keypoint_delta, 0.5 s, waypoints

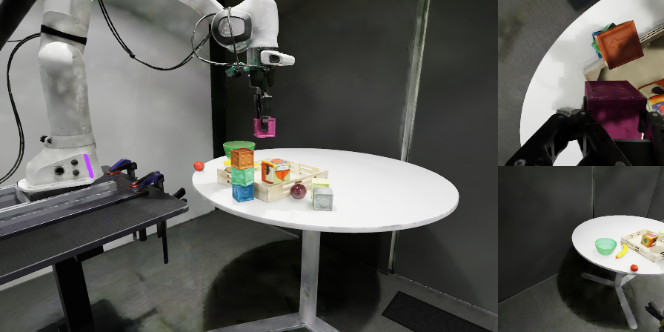R 41 122 906, 2 100 0, -15 0 99, 48. Camera 355, 0 26 97, 100 0 0

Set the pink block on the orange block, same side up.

R451493510490501540502500461
